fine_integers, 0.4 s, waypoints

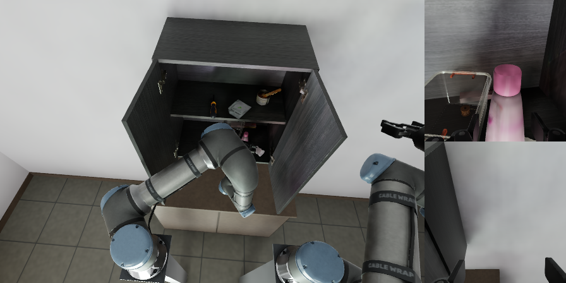R 376 -505 656, 84 -1 -54, 0 -100 2, 88. L 648 -110 125, 92 -17 -34, -18 -98 0, 61. Camera -104 45 1180, 57 2 -82, 7 -100 2
37590,-50502,65556,27436,168,14953,8759,64759,-10973,12461,24820,-2177,17352,6099

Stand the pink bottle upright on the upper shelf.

37590,-50502,65556,27436,168,14953,8760,65176,-11114,12419,24819,-2184,17347,129
